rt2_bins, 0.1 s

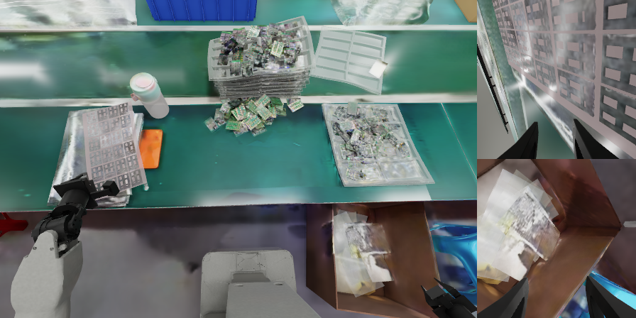R 87 -631 -66, 56 -16 -81, 54 -67 51, 49. L 466 546 104, 76 29 -58, -59 -6 -81, 29. Camera 294 72 715, 35 -3 -94, -3 -100 2

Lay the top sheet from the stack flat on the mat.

0 128 128 128 128 128 128 114 126 117 129 130 124 133 171
